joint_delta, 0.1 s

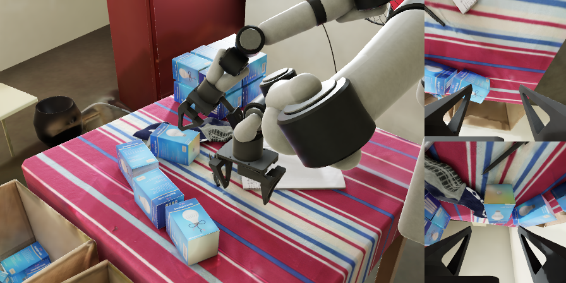R joints -67 13 -77 -67 -71 -26 -40, 570 20 120, 53 9 -85, -18 98 -1, 89. L joints -54 74 -75 -141 -7 57 -58, 301 193 132, -2 1 -100, -100 -2 2, 89. Camera -67 836 755, 47 -68 -56, -82 -57 0

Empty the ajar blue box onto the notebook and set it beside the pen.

R506493500508494501503500
